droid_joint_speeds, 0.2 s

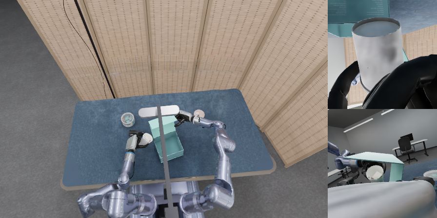R joints 71 -85 -16 -34 -109 54 140, 519 -50 218, -30 95 10, 90 32 -30, 103, tips -17 67 142, -21 155 144, -31 82 98, -43 82 79, -60 84 69. L joints -6 -101 -39 -120 50 50 44, 406 139 171, 40 -84 -36, 91 41 5, 63, tips 1 78 136, 12 128 156, 20 80 98, 33 81 79, 48 86 68. Camera -102 9 1342, 54 0 -84, -4 -100 -2

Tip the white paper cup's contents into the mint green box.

[0.00, 0.00, 0.00, 0.00, 0.00, 0.00, 0.00, 0.00, 0.000, 0.000, 0.000, 0.000, 0.000, 0.000, 0.000, 0.000, 0.000, 0.000, 0.000, 0.000, 0.000, 0.000, 0.000, -0.69, -0.60, 0.17, -0.23, -0.21, 1.08, 1.19, 0.42, 0.000, 0.000, 0.000, 0.000, 0.000, 0.000, 0.000, 0.000, 0.000, 0.000, 0.000, 0.000, 0.000, 0.000, 0.000]
